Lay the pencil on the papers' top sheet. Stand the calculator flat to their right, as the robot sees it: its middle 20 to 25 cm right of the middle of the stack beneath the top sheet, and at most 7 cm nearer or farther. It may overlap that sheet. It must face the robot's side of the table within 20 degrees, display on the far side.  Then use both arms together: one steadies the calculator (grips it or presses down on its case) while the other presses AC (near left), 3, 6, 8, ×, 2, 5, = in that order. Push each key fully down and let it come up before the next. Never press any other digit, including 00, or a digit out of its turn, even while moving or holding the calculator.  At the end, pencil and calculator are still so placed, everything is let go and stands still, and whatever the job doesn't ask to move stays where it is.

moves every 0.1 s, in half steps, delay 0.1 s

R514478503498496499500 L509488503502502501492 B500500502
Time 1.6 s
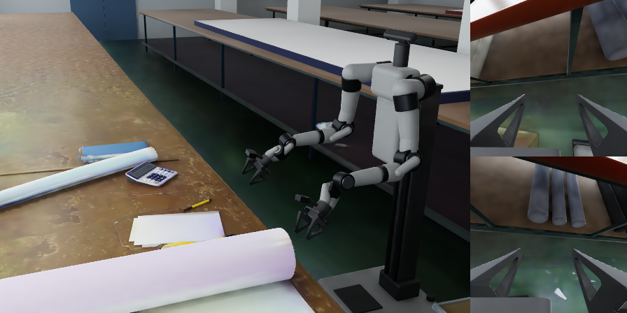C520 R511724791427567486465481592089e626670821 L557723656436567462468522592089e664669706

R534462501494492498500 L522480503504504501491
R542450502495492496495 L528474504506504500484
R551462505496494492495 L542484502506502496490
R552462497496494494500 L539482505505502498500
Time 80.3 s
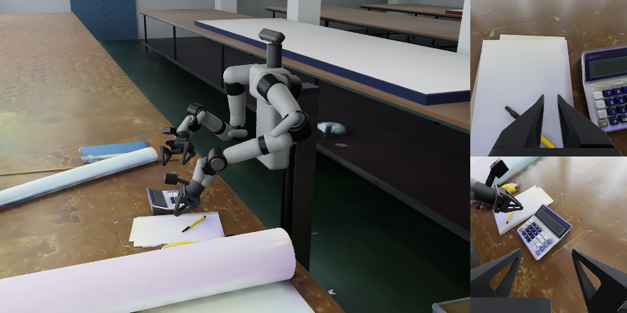C520 R439677713479561423411520540089e501670806 L447695649439579497489496599029e550618653

L527418503492500512540
L532424511492498512536
L529442508492498512528
L523454502492500512514
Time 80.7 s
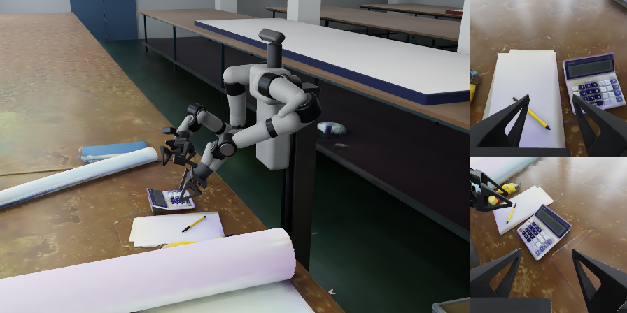C520 R439677713479561423411520540089e501670806 L453679655432573497491497600085e556601652

L510472491493500508505
L502484488495498502500
L496488488495498502500
L495486485495498502500
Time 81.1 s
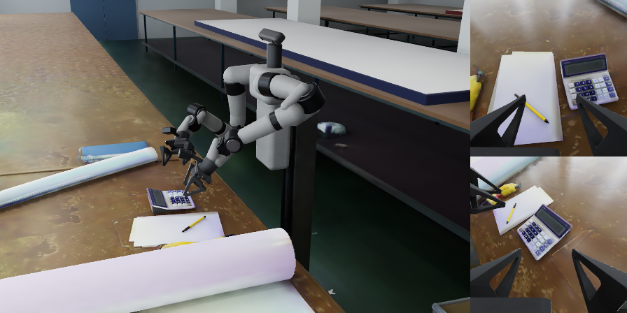C520 R439677713479561423411520540089e501670806 L455678655431572496491498600089e558596652

L495486485494498504500
L495486485494498504500
L495488490
L498492493
L498492495
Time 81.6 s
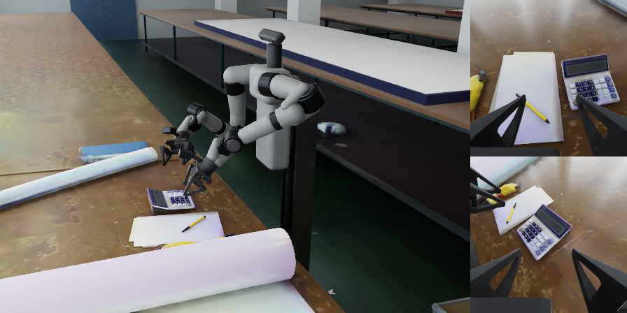C520 R439677713479561423411520540089e501670806 L455677654431572494490499600089e558596652

L497494497
L498496499
hold
hold
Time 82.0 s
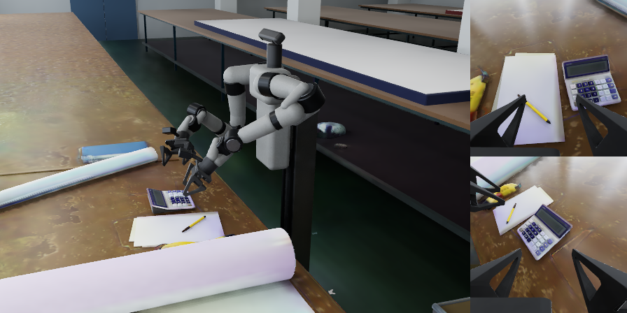C520 R439677713479561423411520540089e501670806 L454677654430571494490499600089e558595652

hold
hold
hold
hold
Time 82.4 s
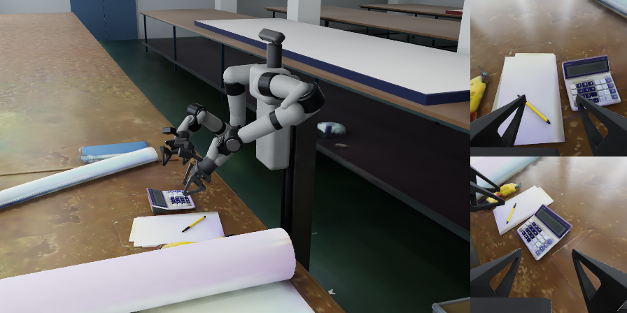C520 R439677713479561423411520540089e501670806 L454677654430571494490499600089e558595652

hold
hold
hold
hold
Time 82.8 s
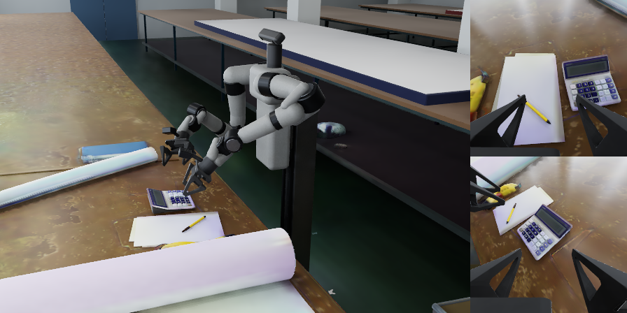C520 R439677713479561423411520540089e501670806 L454677654430571493490499600089e558595652

hold
hold
hold
hold
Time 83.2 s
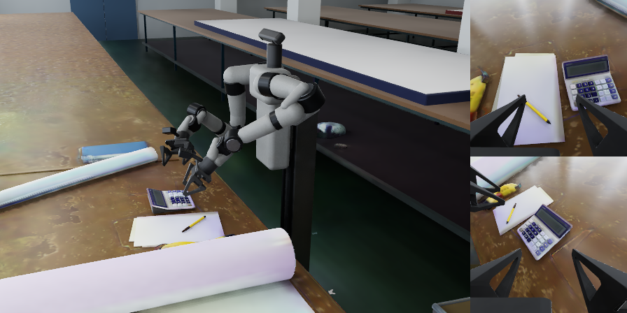C520 R439677713479561423411520540089e501670806 L454677654430571493490499600089e558595652

done
